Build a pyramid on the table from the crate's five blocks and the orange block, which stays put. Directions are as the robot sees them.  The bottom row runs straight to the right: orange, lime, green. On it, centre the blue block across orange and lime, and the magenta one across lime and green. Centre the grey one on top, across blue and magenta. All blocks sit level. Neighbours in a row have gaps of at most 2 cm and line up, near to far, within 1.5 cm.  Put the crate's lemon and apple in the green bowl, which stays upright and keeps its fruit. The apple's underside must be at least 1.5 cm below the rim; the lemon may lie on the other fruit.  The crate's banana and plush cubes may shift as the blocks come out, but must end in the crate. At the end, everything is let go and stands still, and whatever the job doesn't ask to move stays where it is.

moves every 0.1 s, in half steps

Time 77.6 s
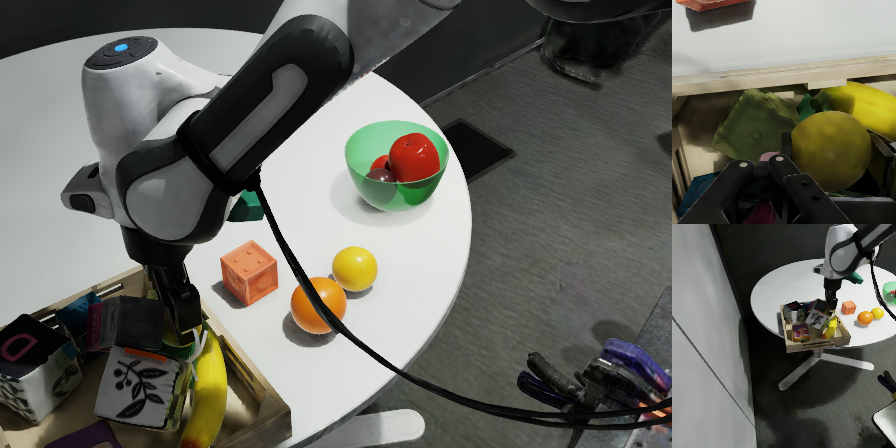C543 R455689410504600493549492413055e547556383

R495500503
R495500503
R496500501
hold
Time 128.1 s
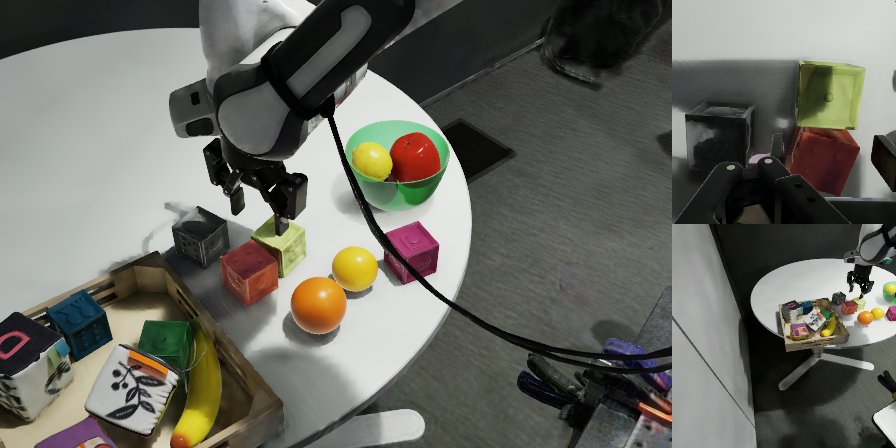C543 R475683449501600505586502448067e557553390

R439402381492452498500
R435436372493448496506
R432460368493446496506
R430486365493446496500
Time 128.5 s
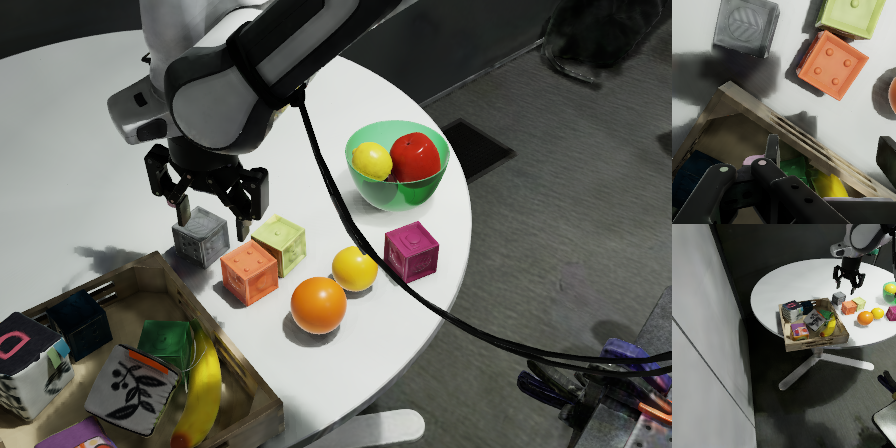C543 R463673430499600502596502471073e556547383

R428500367495448497500
R434520383497456495500
R439536398497462495500
R456548433497474495500
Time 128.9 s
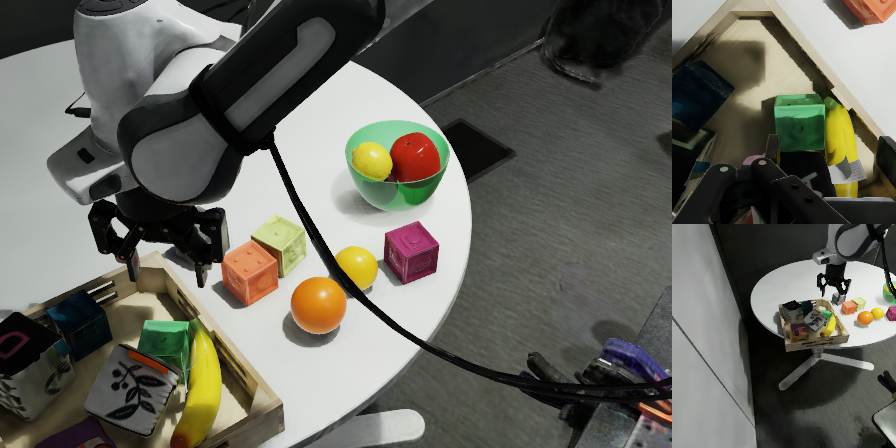C543 R454674411500600501600501491073e552548379

R468552462497482497500
R476538490496490499500
R480524506498494502500
R481512512
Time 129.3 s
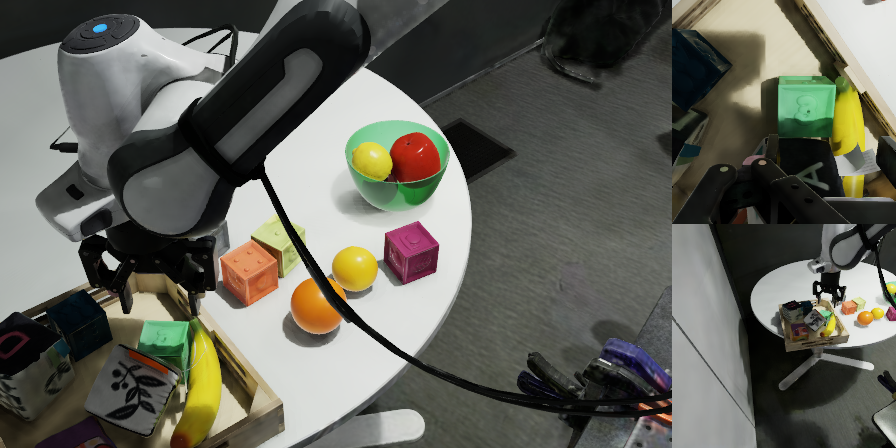C543 R452679407501600500600499495073e549551379

R481506510
R483504511
R484506509
R486506507
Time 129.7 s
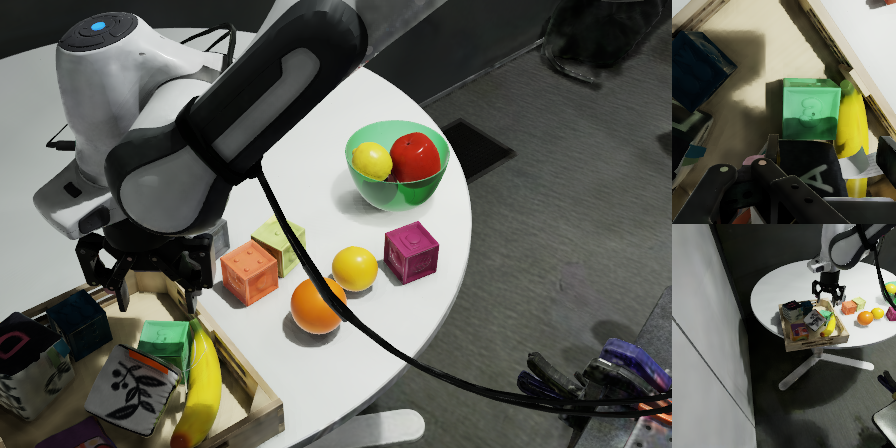C543 R451679408500600500600500496073e549551380

R490508506
R493506503
R498502502
hold
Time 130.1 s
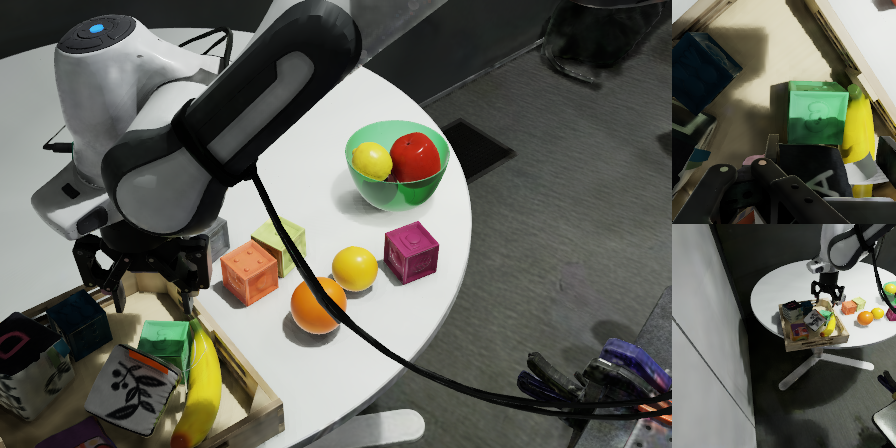C543 R450680408500600500600500497073e548553381

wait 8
R494514501
R487530503500502498500
R487558503500504498500
R485586503500506500500
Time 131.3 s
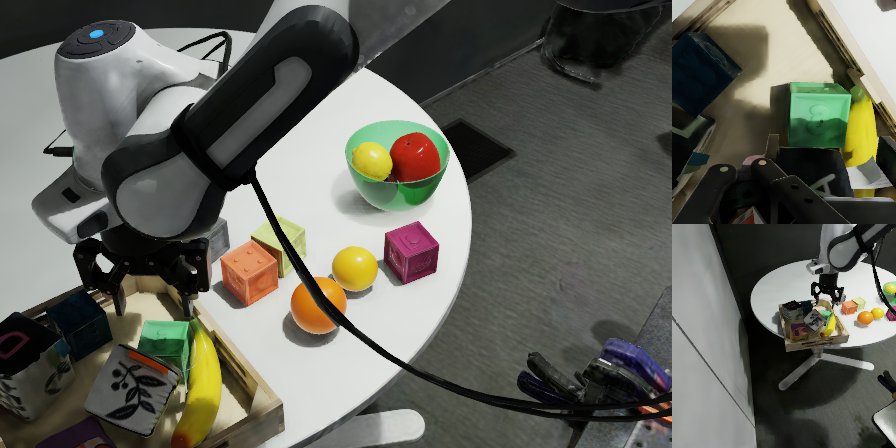C543 R450683408500600500600500497073e547555381

R487592501500506500500
R489588502500506500500
R489570502
R489552502502506498500
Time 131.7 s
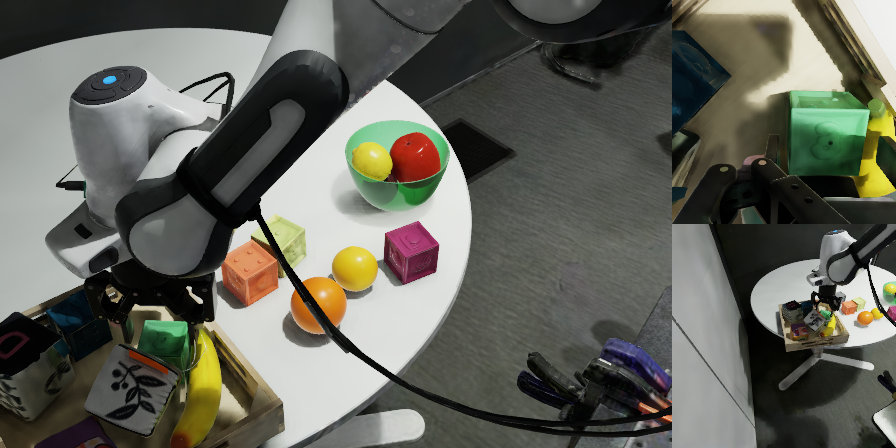C543 R450694408500600498600500496073e544561383

R494532501502506498500
R498518498504504499500
R498510498
R500508500
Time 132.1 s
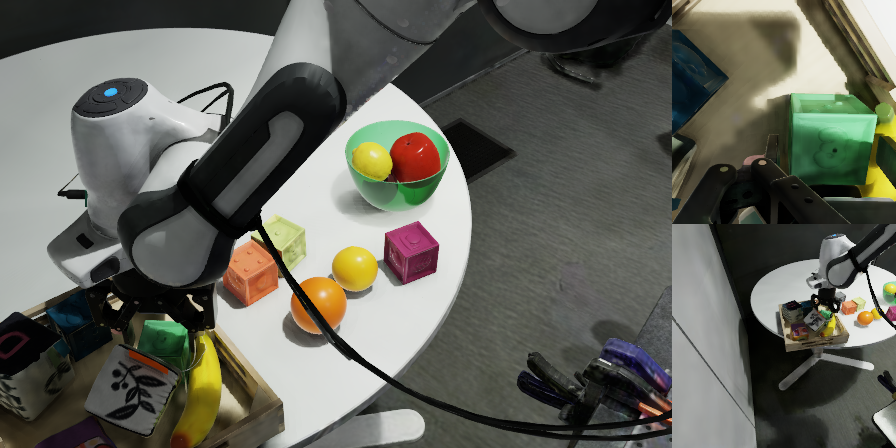C543 R450697408500600499600500496073e543562383

R500508498
R502508500
R502502498502506498460
R502498498502506498460
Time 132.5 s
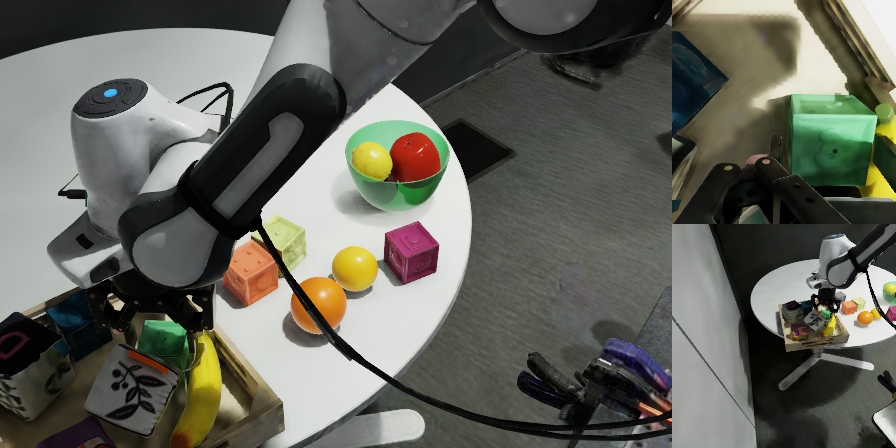C543 R450697408500600499600500496064e543562383

R500498498502504498460
R502498498502504500460
R502498498502502498460
R502500498502502498460
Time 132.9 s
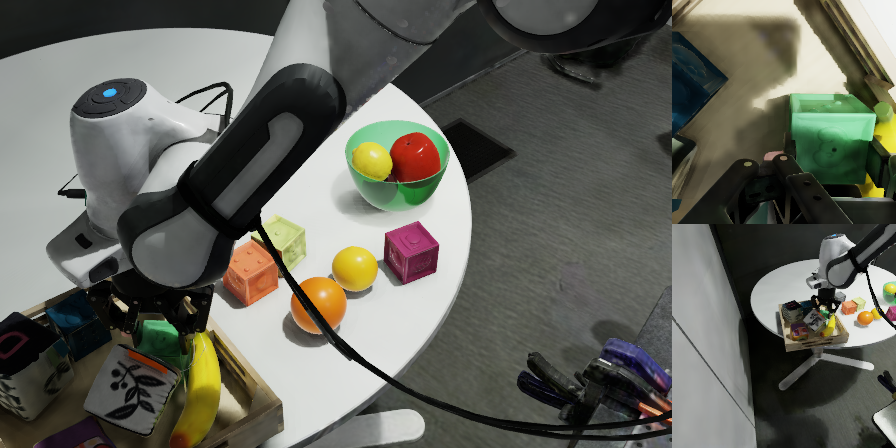C543 R450696408500600499600500495051e543562383

R502500498502502498460
R506484501502502498460
R508470502
R506436510
